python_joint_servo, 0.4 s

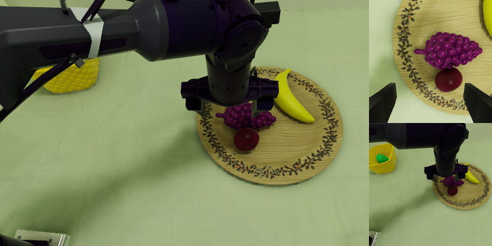R joints -59 117 -91 10 63 -60, 254 -351 117, 19 -3 -98, -5 -100 2, 82. Camera -31 -333 511, 54 12 -83, 5 -99 -11
arm.servo_j([-1.025, 2.043, -1.596, 0.183, 1.093, -1.055])
arm.gripper.move(0.082)

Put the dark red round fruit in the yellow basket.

arm.servo_j([-1.076, 2.116, -1.703, 0.167, 1.168, -0.995])
arm.gripper.move(0.083)
